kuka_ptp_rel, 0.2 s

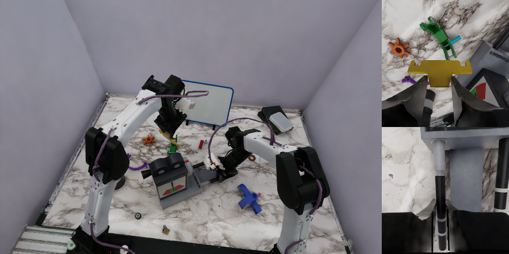R joints 22 116 79 -59 -39 -99, 291 -102 38, -32 55 -77, 88 48 -2, 15. L joints -24 126 128 -76 5 12, 411 122 162, 22 -17 -96, -60 -80 0, 37. Camera -77 5 810, 63 4 -78, 9 -100 3

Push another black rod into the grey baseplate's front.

R: PTP_REL {A1 -0.23, A2 0.17, A3 0.20, A4 -0.50, A5 -0.24, A6 -0.55}
R: GRIP(0.0)
L: GRIP(20.4)
